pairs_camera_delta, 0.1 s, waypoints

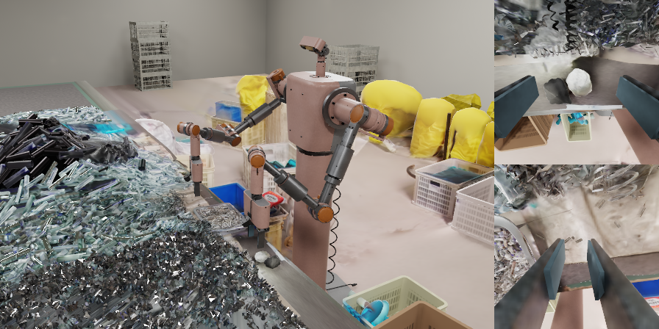R -228 127 1996, 0 96 29, -22 -29 93, 22. L 30 260 1532, -1 94 34, -38 -32 87, 78. Camera 844, 0 -94 -34

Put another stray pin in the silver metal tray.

R: position x=-30 y=-8 z=+50 rotation rx=+1.6 ry=+6.1 rz=+2.3 grip=+1
